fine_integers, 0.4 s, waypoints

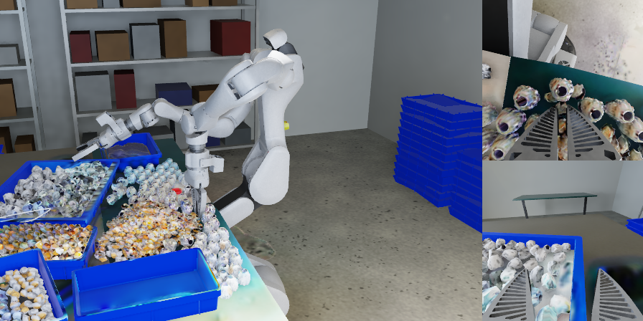R 514 -217 118, 89 2 -46, 1 -100 -3, 119. L 46 223 18, 0 0 -100, -37 93 0, 14. Base. Camera 166 1863 816, -15 -93 -34, -99 16 0
51391,-21718,11819,-26530,121,-16217,11925,4612,22284,1806,-5894,30832,4,1416,0,0,0

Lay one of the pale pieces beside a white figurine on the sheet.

51381,-21727,11855,-26527,122,-16225,11908,4612,22284,2806,-5699,30943,-10,965,-42,40,12
